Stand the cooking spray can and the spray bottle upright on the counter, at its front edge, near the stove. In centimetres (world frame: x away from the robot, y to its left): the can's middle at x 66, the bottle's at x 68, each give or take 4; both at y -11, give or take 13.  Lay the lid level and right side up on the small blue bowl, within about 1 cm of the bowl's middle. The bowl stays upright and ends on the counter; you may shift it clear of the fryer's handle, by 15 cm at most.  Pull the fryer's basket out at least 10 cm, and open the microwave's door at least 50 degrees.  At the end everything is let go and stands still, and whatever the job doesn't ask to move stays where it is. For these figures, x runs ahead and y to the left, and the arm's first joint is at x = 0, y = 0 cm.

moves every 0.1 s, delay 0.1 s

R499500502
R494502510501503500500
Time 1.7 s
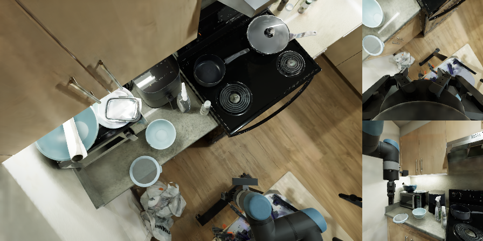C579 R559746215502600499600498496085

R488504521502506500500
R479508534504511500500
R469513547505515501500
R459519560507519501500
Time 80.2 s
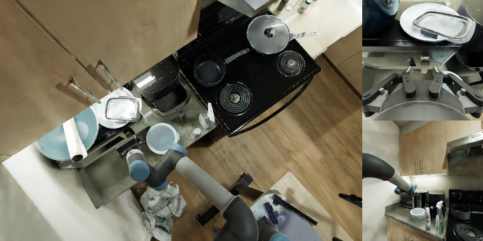C579 R433776281467579552584500554060

R498511508
R498511508
R498510507
R499508506
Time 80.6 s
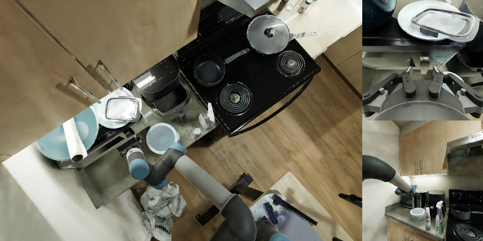C579 R432779282467579552584500554060

R498507506500500500487
R498506506500500500487
R498506506500500500487
R498506505
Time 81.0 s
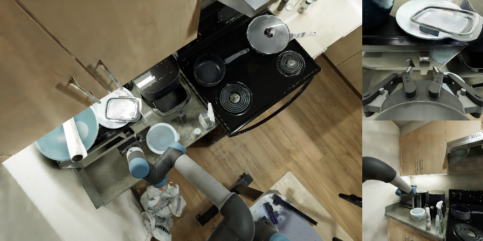C579 R432780283467579552584500554052

R498505505500500500495
R498505505
R498504504
R499504504
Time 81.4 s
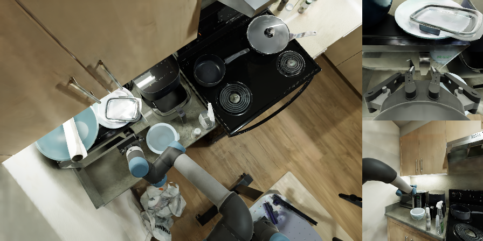C579 R431782284467579552584500554047

R499504504
R499504504
R499504504
R499503504
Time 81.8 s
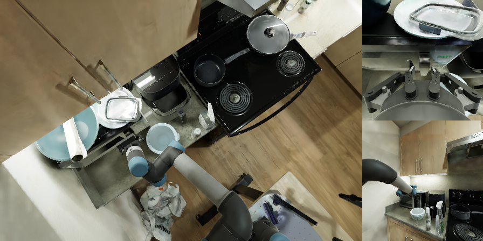C579 R431782284467579552584500554047

R499503504
R499503504500500500491
R499503504500500500491
R499503504500500500491
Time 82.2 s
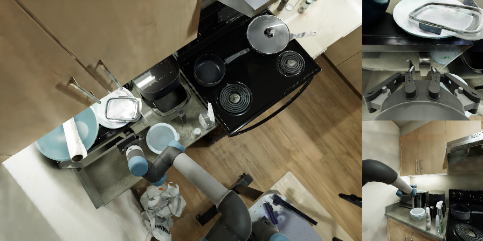C579 R430783285467579552584500554047

R499503504
R499503503
R500502503500500501487
R500501502500500501487
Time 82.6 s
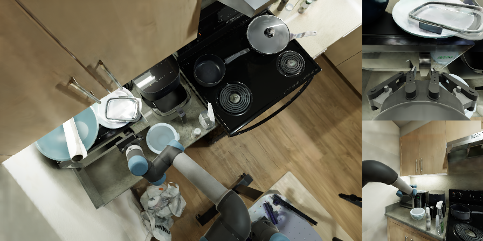C579 R430784285467579552584500554038

R500501502500500501487
hold
R502501500500500500494
R504499498
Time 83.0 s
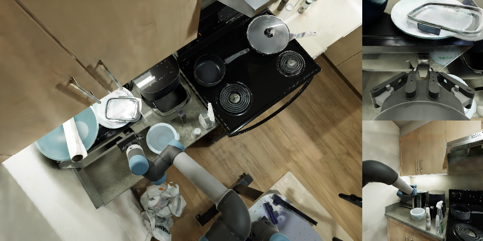C579 R431784286467578553585500553029

R504499499
R504499499
R504499499
R504499500
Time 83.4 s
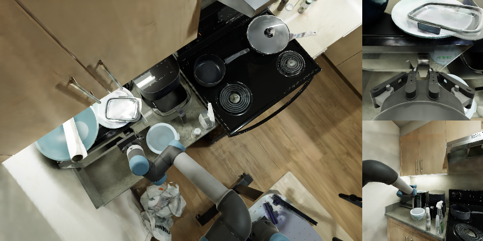C579 R431784286466578552584500554029

R503499500
R503499500
R503499501
R503499501
R503499501
R503499501
R503499501
R503499501
R503499501
R503499501
R505499496500501499472
R507499492
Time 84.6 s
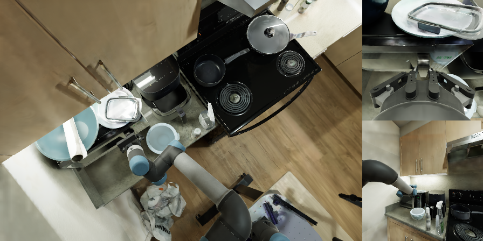C579 R431784286466578552584500554029

R509499487500502499490
R510499482
R511499480500503499490
R511499478500503499490
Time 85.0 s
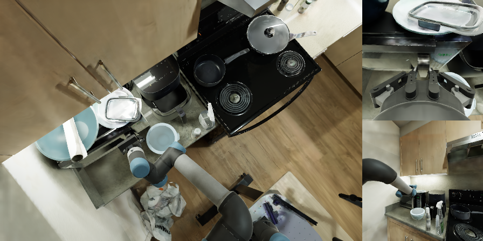C579 R432784282467578553585500553029

R511499477500504499490
R511499476500504500490
R511499476500504500490
R511499476500503500490
